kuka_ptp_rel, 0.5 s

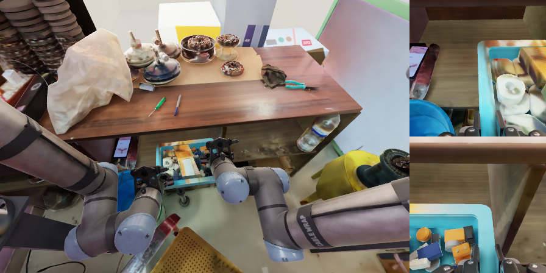R joints 3 -145 -93 -27 41 82, 295 14 276, 75 10 -66, 14 -99 1, 19. L joints -164 -135 -128 2 138 -79, 193 236 281, 75 10 -66, 14 -99 0, 19. Camera -76 57 895, 59 0 -81, 0 -100 0

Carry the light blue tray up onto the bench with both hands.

R: PTP_REL {A1 0.87, A2 4.01, A3 -3.28, A4 -1.71, A5 -0.07, A6 1.32}
R: GRIP(0.0)
L: PTP_REL {A1 -1.45, A2 4.00, A3 1.31, A4 -6.93, A5 0.18, A6 -2.16}
L: GRIP(0.0)
